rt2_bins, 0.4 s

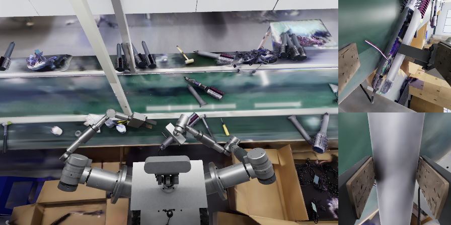R 317 -41 58, 22 8 -97, -72 -66 -22, 41. L 391 105 110, -11 -88 -46, -5 -46 89, 73. Camera -130 -6 1287, 46 -1 -89, -3 -100 -1

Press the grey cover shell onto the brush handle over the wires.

0 129 128 123 128 128 128 143 128 128 128 128 128 128 14
